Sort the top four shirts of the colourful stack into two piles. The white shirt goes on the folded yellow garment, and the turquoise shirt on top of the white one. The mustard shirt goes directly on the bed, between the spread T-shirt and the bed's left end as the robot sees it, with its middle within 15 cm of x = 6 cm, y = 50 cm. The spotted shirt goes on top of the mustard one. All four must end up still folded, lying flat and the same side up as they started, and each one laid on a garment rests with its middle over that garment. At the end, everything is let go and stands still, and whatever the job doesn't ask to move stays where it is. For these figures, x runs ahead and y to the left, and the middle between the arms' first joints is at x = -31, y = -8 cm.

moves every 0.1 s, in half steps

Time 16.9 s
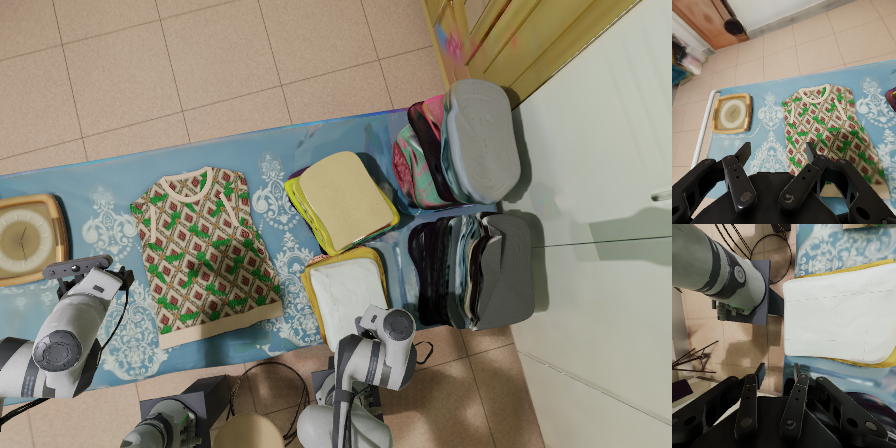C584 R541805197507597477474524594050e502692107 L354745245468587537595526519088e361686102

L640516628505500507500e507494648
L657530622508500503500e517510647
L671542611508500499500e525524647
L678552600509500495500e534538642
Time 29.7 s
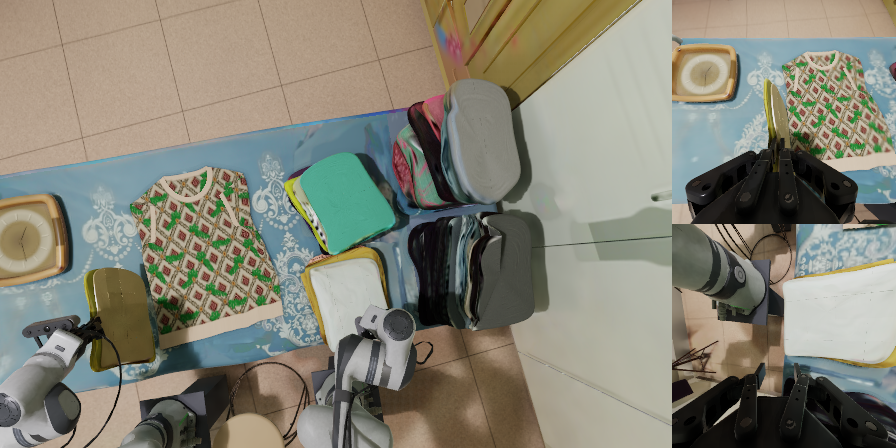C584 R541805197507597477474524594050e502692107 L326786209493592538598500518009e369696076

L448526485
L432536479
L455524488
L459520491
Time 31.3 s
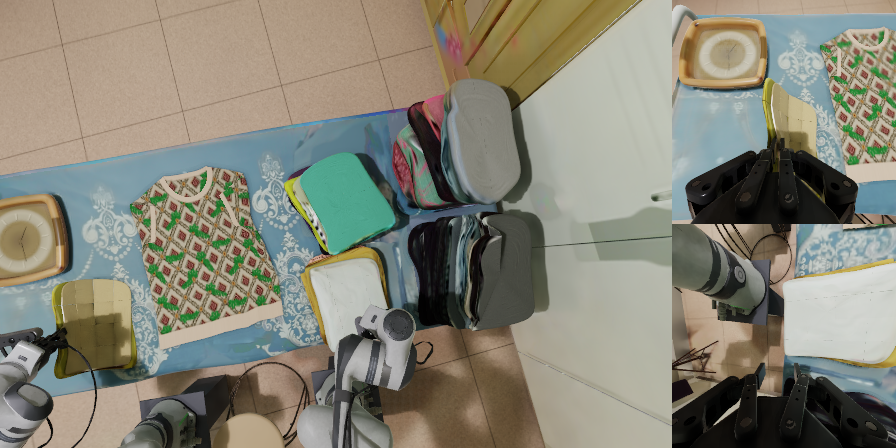C584 R541805197507597477474524594050e502692107 L285810197493592538598500518009e351688097

L455532492
L441546486
L462532495
L464530497
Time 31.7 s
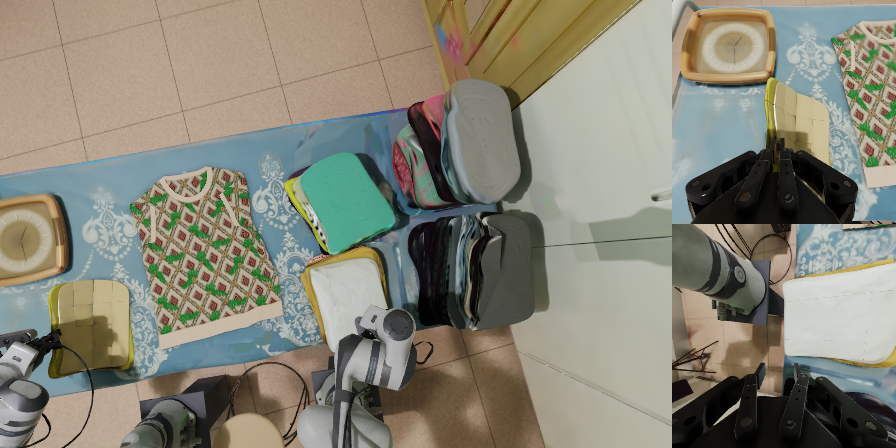C584 R541805197507597477474524594050e502692107 L276818194493592538598500518009e343687105

L457538492
L443552488
L464534497
L464534499
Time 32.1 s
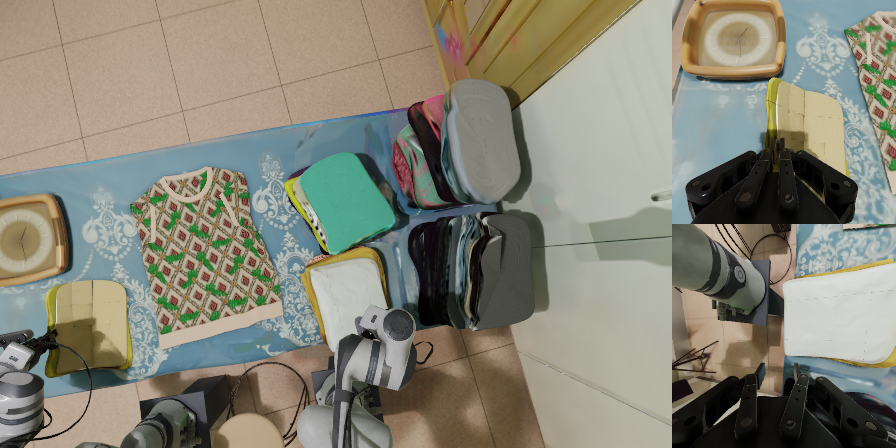C584 R541805197507597477474524594050e502692107 L268826193493592538598500518009e336688115

L459542492
L441558488e412530510
L446550493e412530494
L442568484e389542481
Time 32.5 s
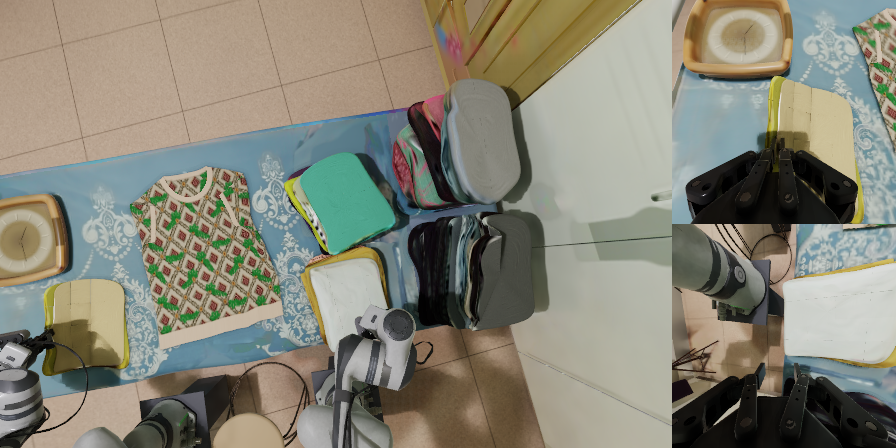C584 R541805197507597477474524594050e502692107 L261831192493592539598500518009e328691117

L442582480e385550485
L445578487e398550495
L457564492e423544502
L476528499
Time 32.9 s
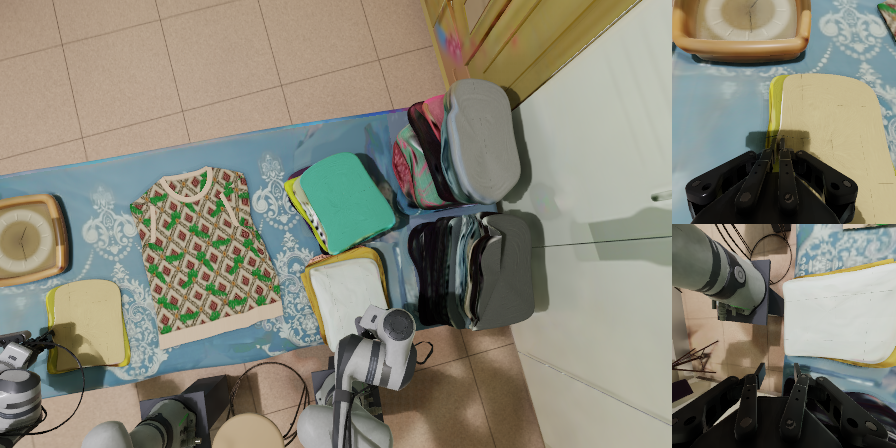C584 R541805197507597477474524594050e502692107 L252844189493592538598500518009e311699115

L486508500
L488512500
L486522498
L486520500
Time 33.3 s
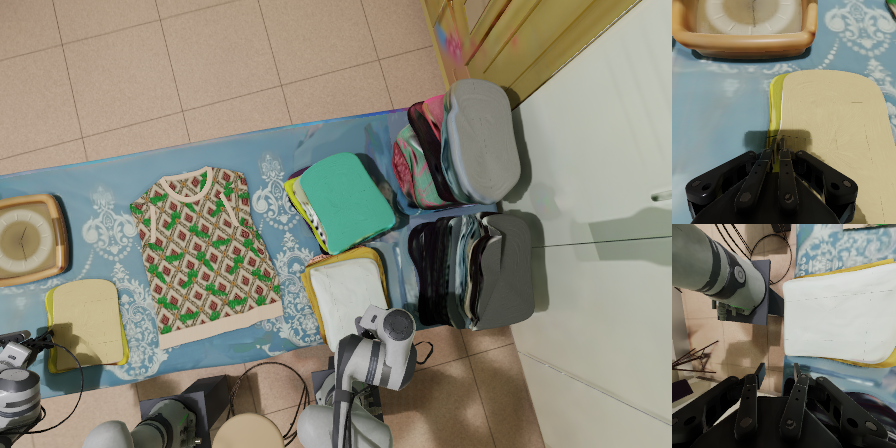C584 R541805197507597477474524594050e502692107 L250847188493592538598500518009e308701116

L490512501
L492510503
L492510503
L490512501
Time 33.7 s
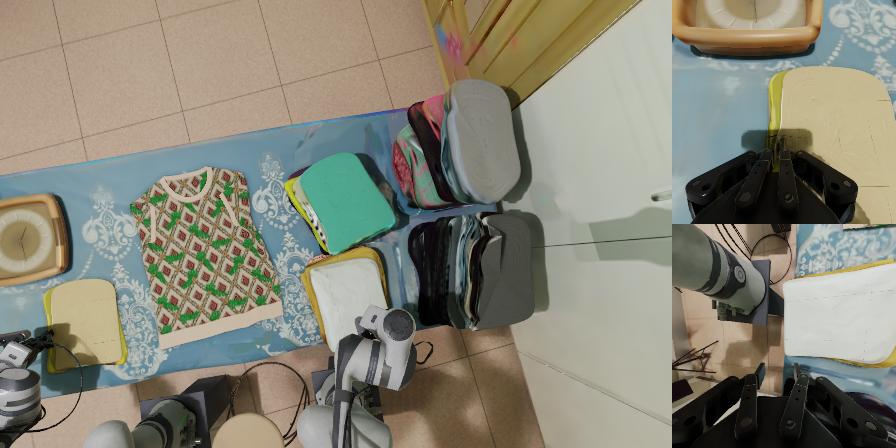C584 R541805197507597477474524594050e502692107 L248849188493592538598500518009e306703116

L490510501
L494506501
L499502504
hold
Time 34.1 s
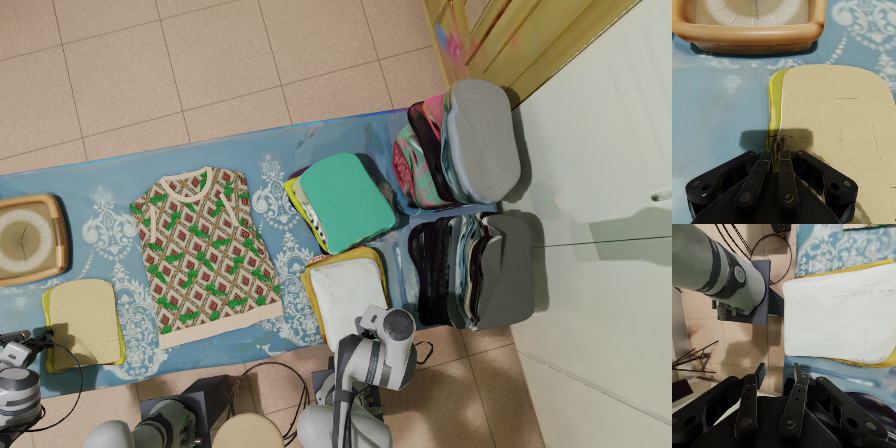C584 R541805197507597477474524594050e502692107 L247851188493592538598500518009e304704116

hold
hold
L500500502500502500540
L500498502500502500540
L500498500500502500539
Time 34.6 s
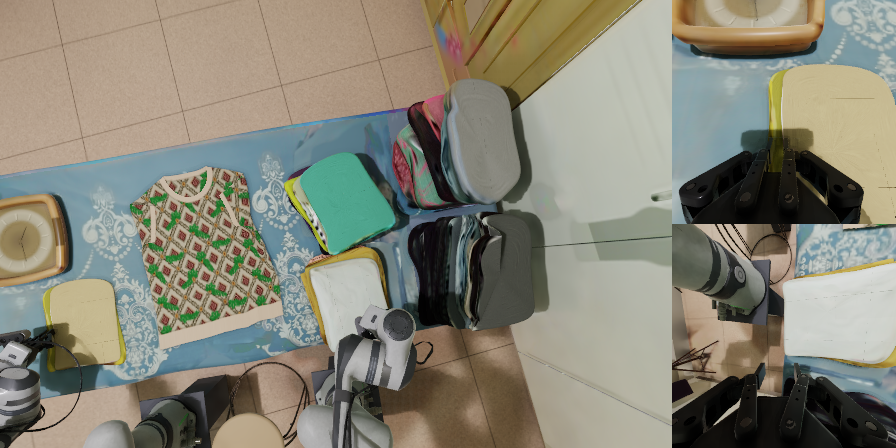C584 R541805197507597477474524594050e502692107 L247850188493592538598500517024e304704116

L502498500500500500530
L502494500500500500521
L502492500500500500511
L504466501
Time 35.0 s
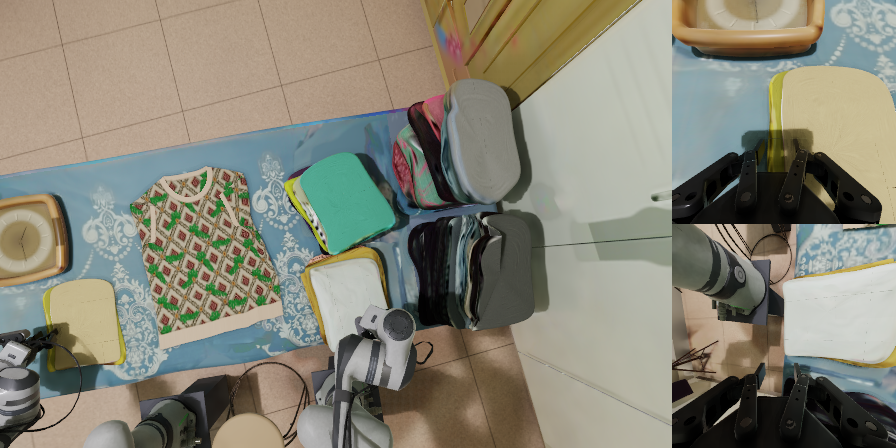C584 R541805197507597477474524594050e502692107 L247849189493592538598500518050e306703116

L508444499
L533420508
L556416520
L575422528
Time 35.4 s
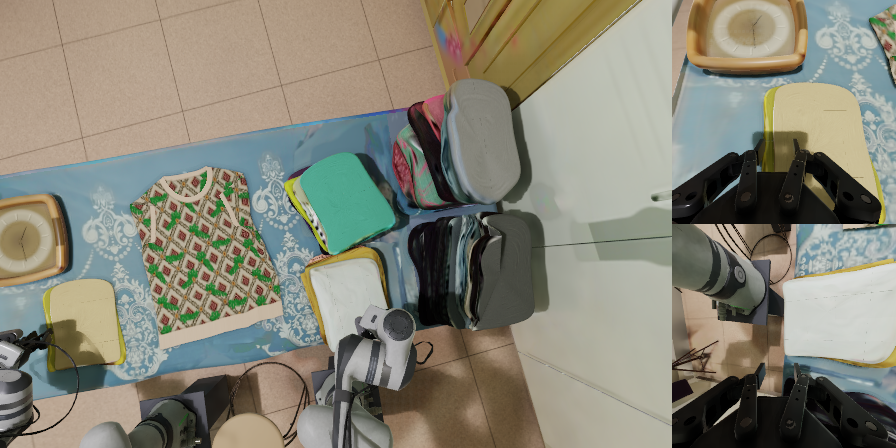C584 R541805197507597477474524594050e502692107 L254834192493592538598500518049e320694116

L563434525e595460513
L547460514e567476509
L533472510
L533478508
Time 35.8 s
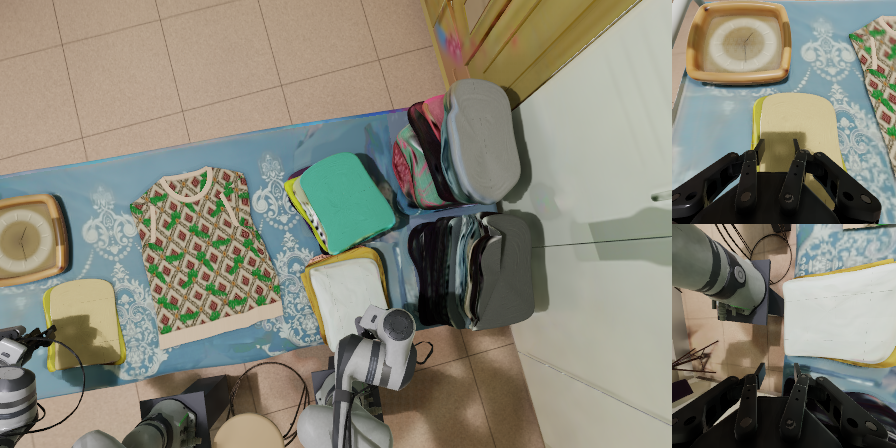C584 R541805197507597477474524594050e502692107 L262825196493592539598500518049e334689118

L531484508e522494485
L550466517e520494444
L573448528
L590436536e547494421
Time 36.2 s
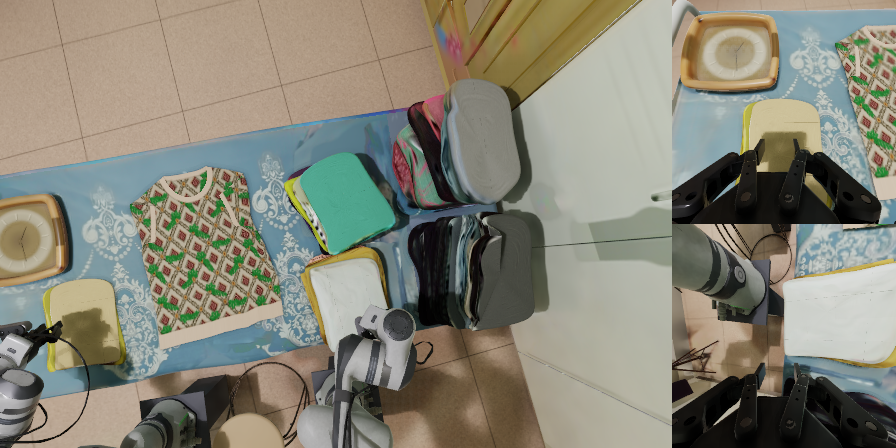C584 R541805197507597477474524594050e502692107 L274817201493592539598500517049e340687109

L596440535
L589444532
L581450529
L583448531
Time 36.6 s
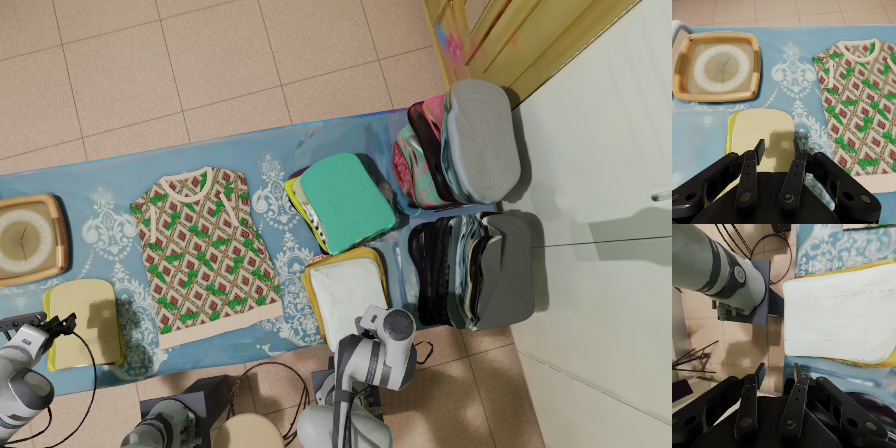C584 R541805197507597477474524594050e502692107 L293805210493592539598500517049e349687098

L585450531
L585450531
L583450531
L582448533
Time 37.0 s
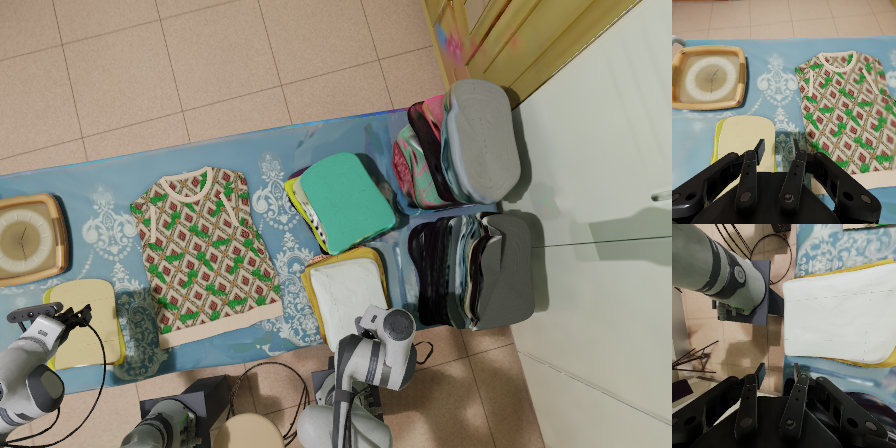C584 R541805197507597477474524594050e502692107 L309795216493592539598500517049e355689092

L580446533
L584448533
L582448533
L584450533
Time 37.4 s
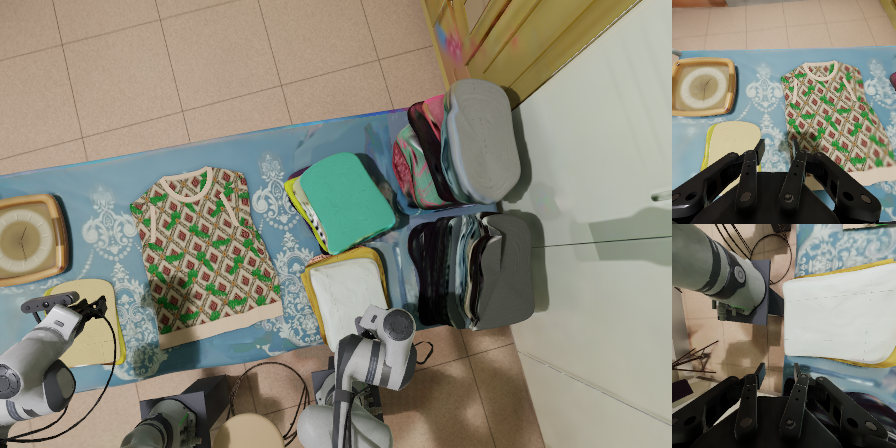C584 R541805197507597477474524594050e502692107 L328782225493592539598501517049e358690089

L573456530e496500499
L563462525e494498503
L529482512
L506498501
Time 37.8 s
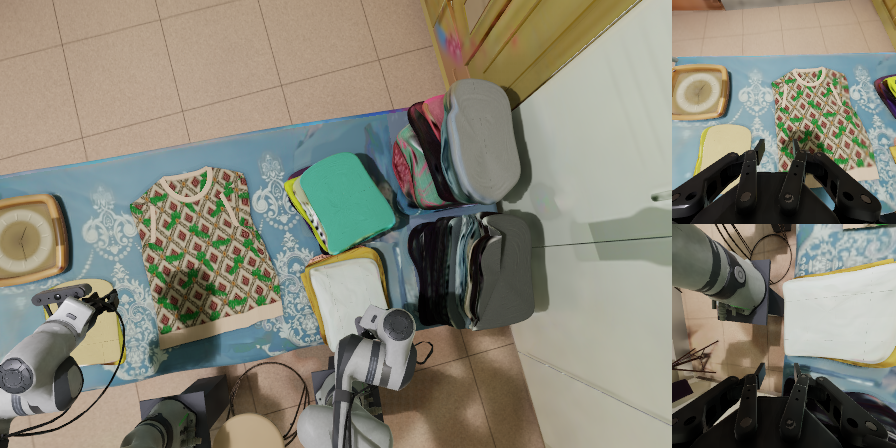C584 R541805197507597477474524594050e502692107 L339775229493592539598500518049e358690089

L494508497
L500504500
hold
hold
hold
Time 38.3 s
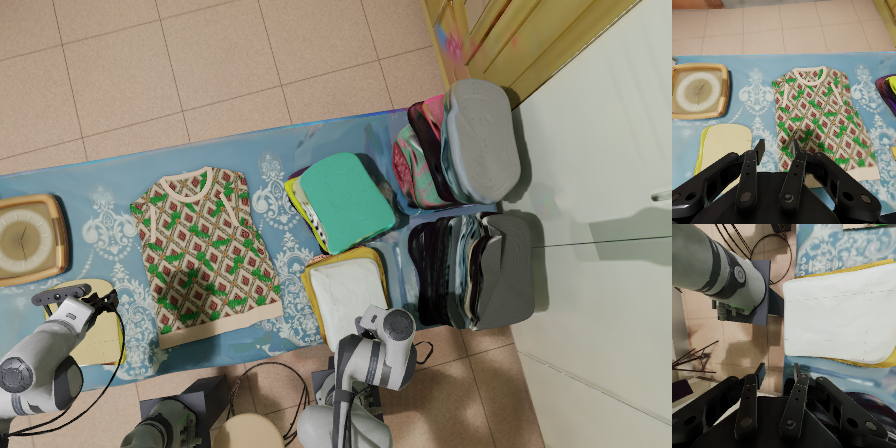C584 R541805197507597477474524594050e502692108 L338775229493592538598500518049e358689089

hold
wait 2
R501498510500498502500e503496510
R500498542504496503500e511486536
R496498588508494503500e521472573
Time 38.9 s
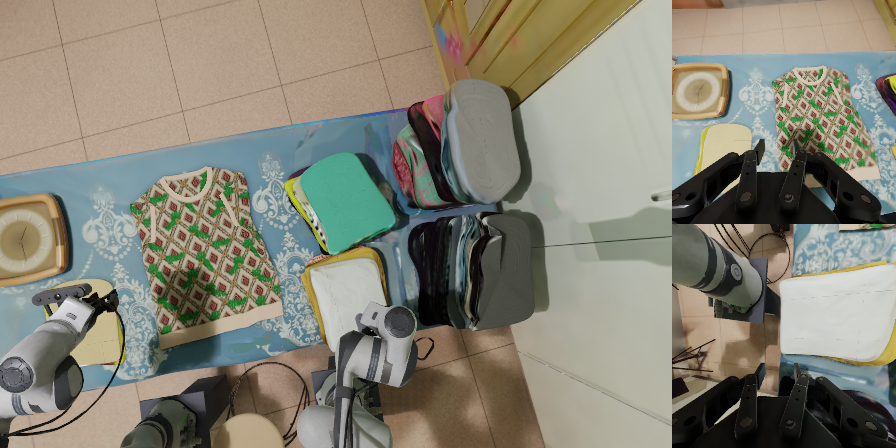C584 R542805203507598479472522593050e504691113 L338775229493592538598500517049e358689089

R489504628510492503500e528466611
R480512653511490506500e527470635
R471524670513488506500e525480649
R458536676513488506500e520494654
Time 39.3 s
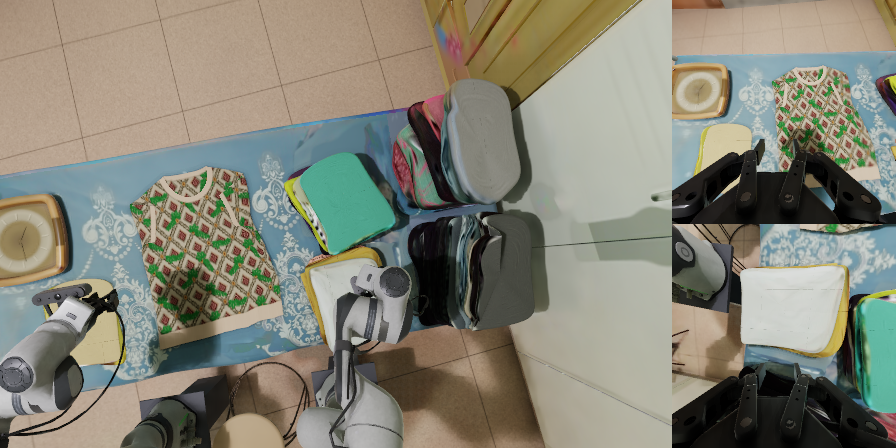C584 R537808235505599489464512592050e508686139 L338775229493592538598500517049e358689089

R449550671513488506500e514508653
R445556656513490508500e508522640
R449554628511492508500e503528615
R457544595507494505500e501526587
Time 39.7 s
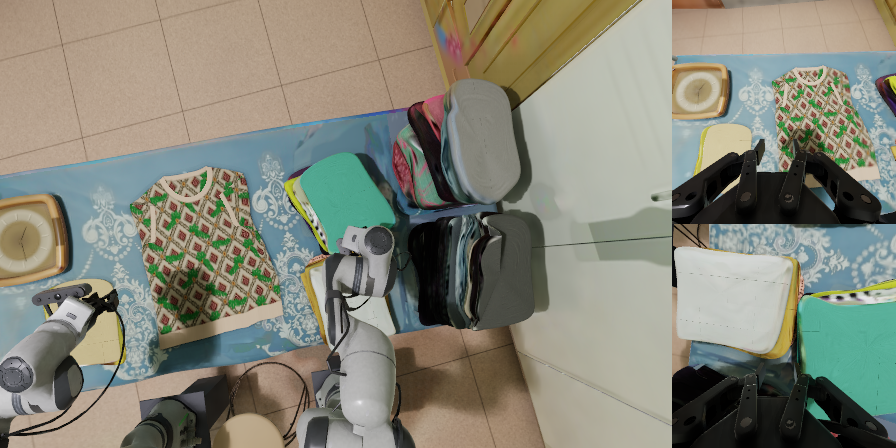C584 R526820265501600498456502590050e510689165 L338775229493592538598500517049e358689089

R473526555506496503500e497518550
R491508519e498506516
R502498500
hold
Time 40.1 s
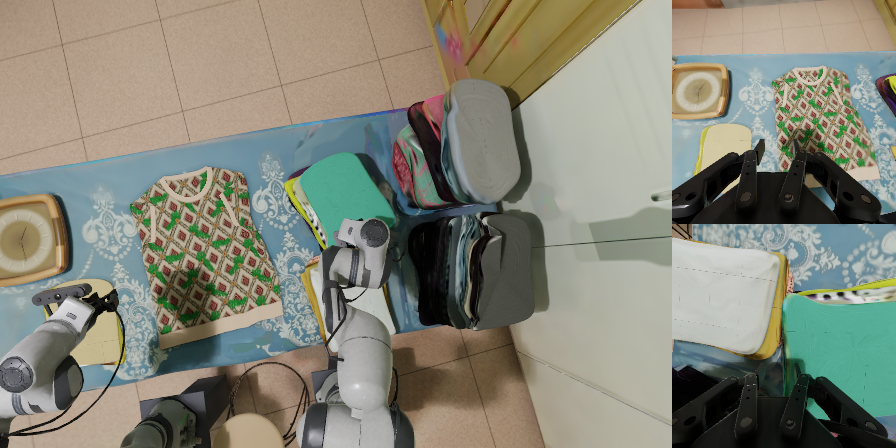C584 R524822270501600500455500590050e510691171 L338775229493592538598500517049e358689089

R496502499
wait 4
R497504504
R497510506
R495512509500502502500
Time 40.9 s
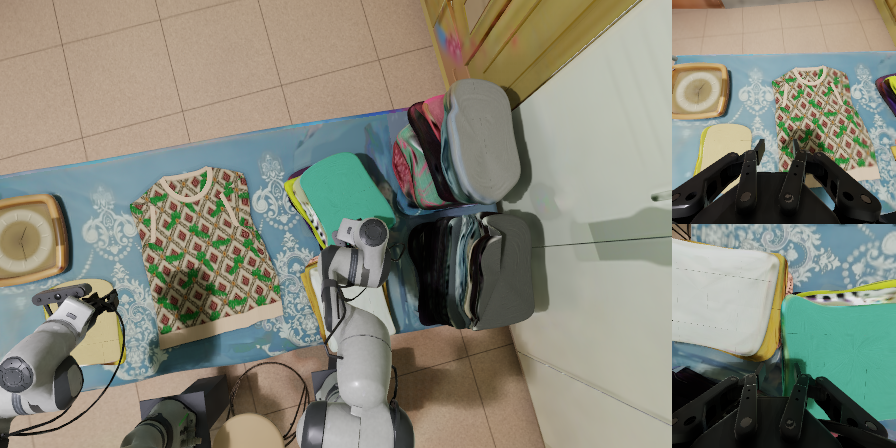C584 R523823270500600500455500589050e510692171 L338775229493592538598500517049e358689089

R497512510
R497510510
R495512509
R495512509
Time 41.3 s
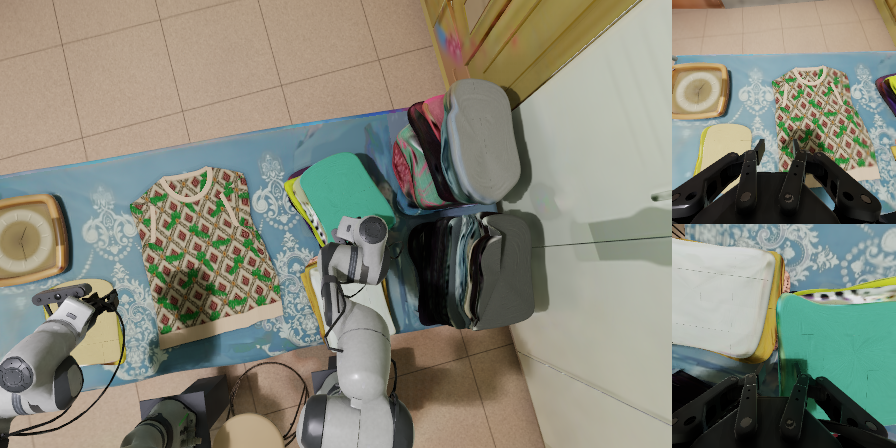C584 R522826272500600500456500590050e510693174 L338775229493592538598500517049e358689089

R497506508
R499506504
R500508502
R500514500
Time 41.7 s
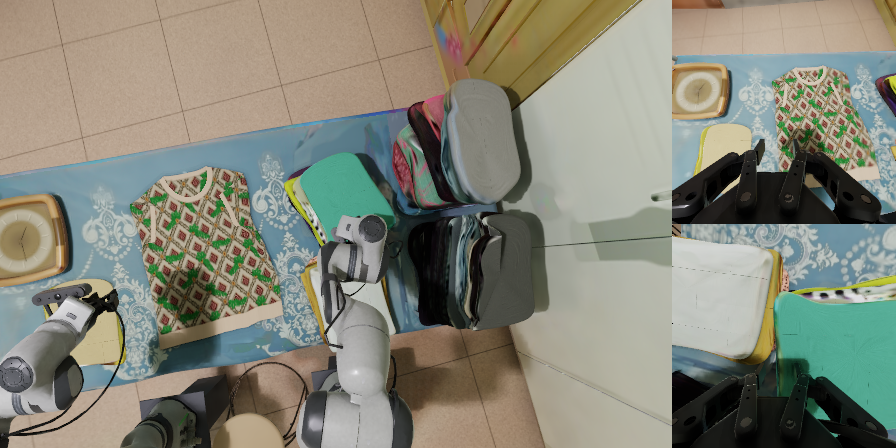C584 R522827273500600500456500590050e510694176 L338775229493592538598500517049e358689089

R500514500
R498512500
R498512500
R500514500
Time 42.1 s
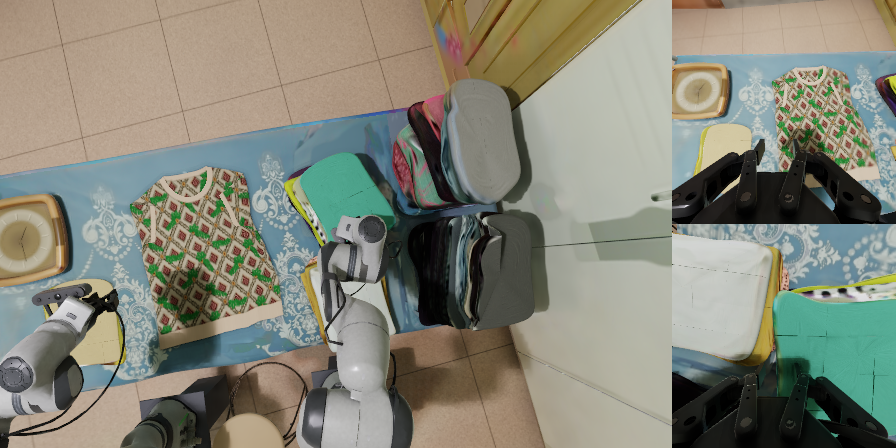C584 R522829273500600500456500590050e510694177 L338775229493592538598500517049e358689089

R500516500
R498518500
R500500500
R500500500
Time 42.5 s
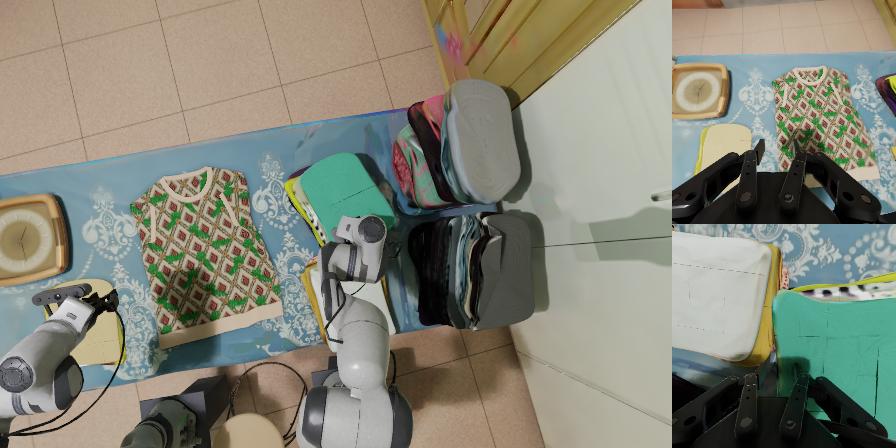C584 R522830273500600500456500590050e510695177 L338775229493592538598500517049e358689089

hold
hold
R500498500
R500492500
R500494500500500500460
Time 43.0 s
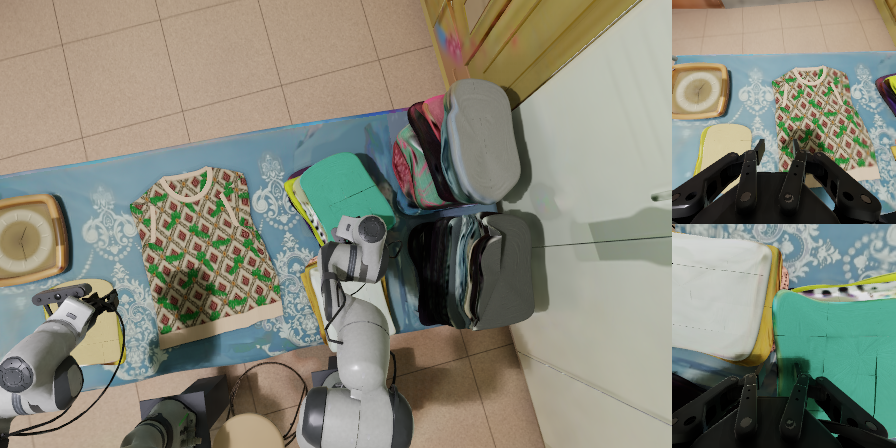C584 R522830273500600500456500590049e510694177 L338775229493592538598500517049e358689089

R500496500500500500460
R500500498500500500460
R500500498500500500463
R500500498500500500472
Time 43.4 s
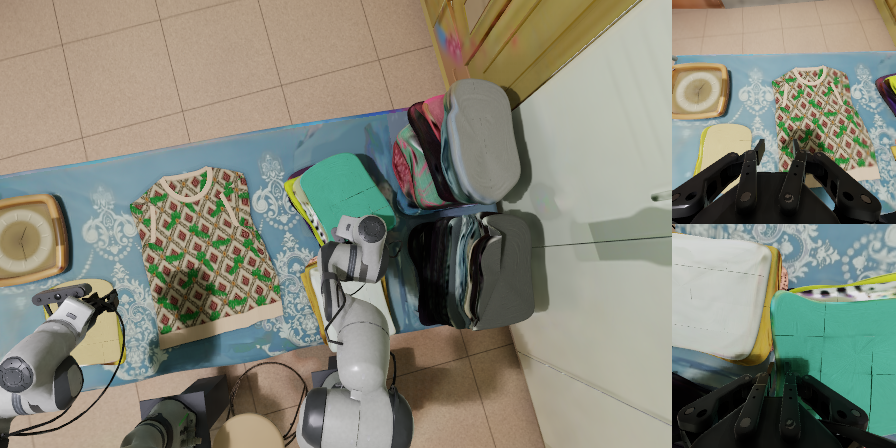C584 R522829273500600500456500590020e510694177 L338775229493592538598500517049e358689089

R500500498500500500481
R500500500500500500490
R498500500500500500491
R498462502500500500491
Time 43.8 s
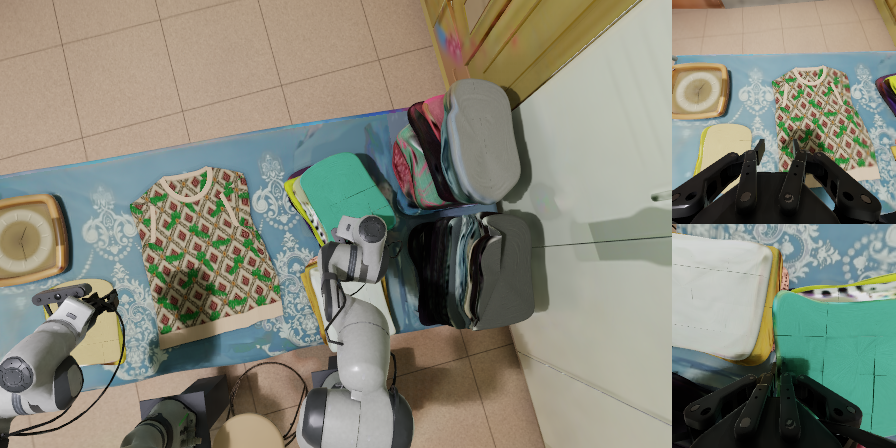C584 R522829273500600500456500590009e510694175 L338775229493592538598500517049e358689089

R497424504500500500491
R499388504
R500384502
R502438502
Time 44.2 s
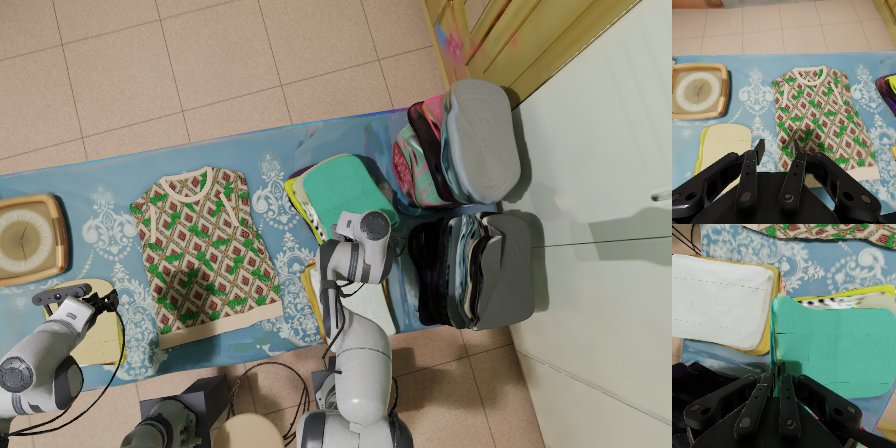C584 R521808274499600501456499590009e509690167 L338775229493592538598500517049e358689089

R500484500
R502512500
hold
R502492500
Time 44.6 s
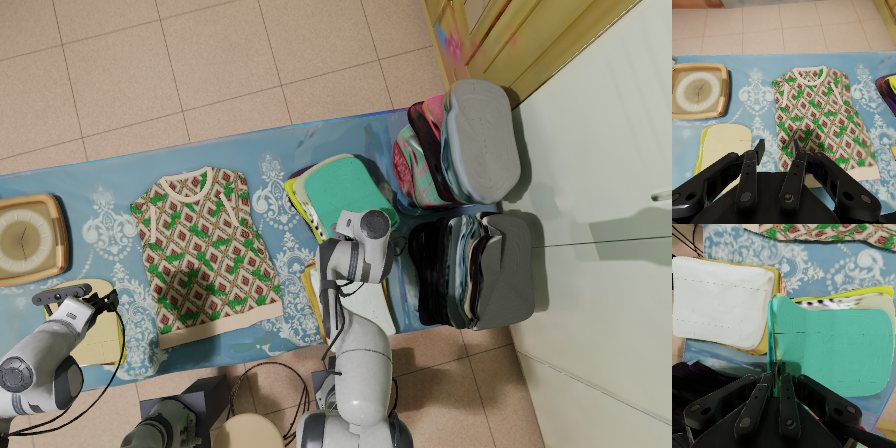C584 R521808274499600500456500590009e509690167 L338775229493592538598500517049e358689089

R502496498
hold
hold
hold
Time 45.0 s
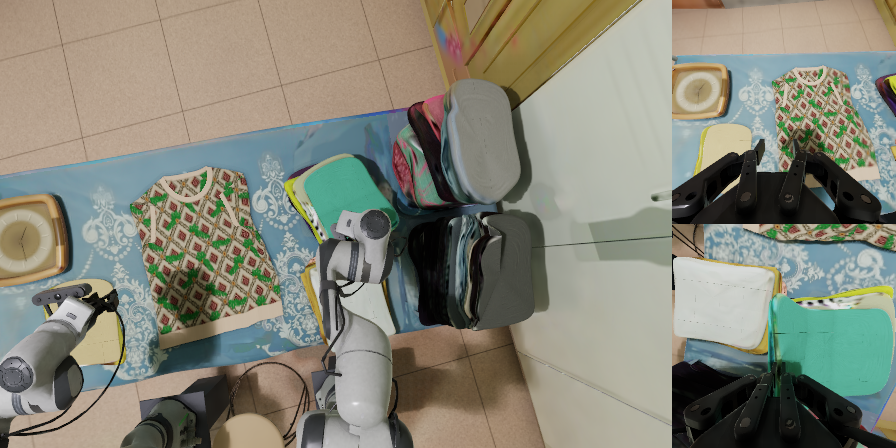C584 R522808274500600500456500590009e509690165 L338775229493592538598500517049e358689089

R498476482496502497491
R499454464492502497491
R495446445488502496491
R496458437488504496491
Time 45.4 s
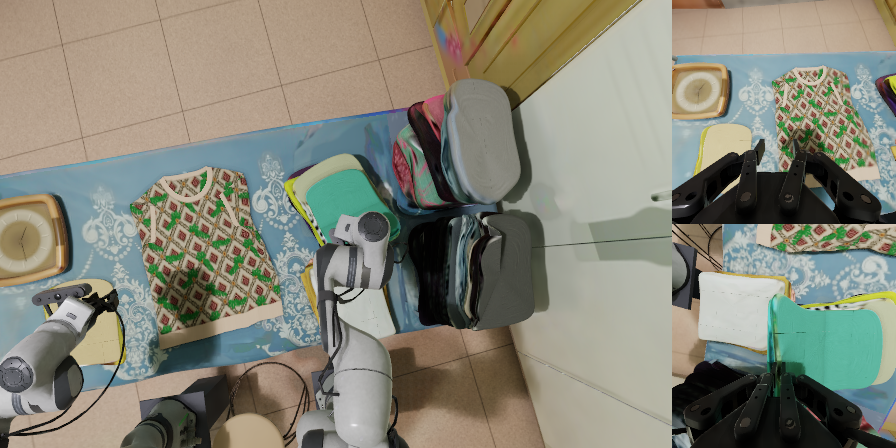C584 R521799266502600494458506591009e509688159 L338775229493592538598500517049e358689089

R496472437489504494491
R497480459494502497491
R496486455494502497491
R496494441492502497491
